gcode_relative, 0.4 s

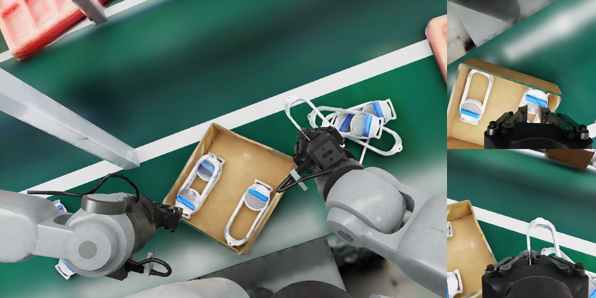R 321 -293 98, 66 10 -74, 30 -95 13, 5. L 250 -1 103, 20 -10 -97, 48 88 1, 20. Camera 70 -241 865, 33 14 -93, -28 -93 -23

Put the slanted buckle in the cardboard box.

T1 G91 G1 X-1.3 Y36.9 Z-0.9 A1.3 B0.9 C4.9 S0.0
T2 G91 G1 X18.7 Y54.1 Z0.1 A2.9 B3.4 C10.6 S20.1
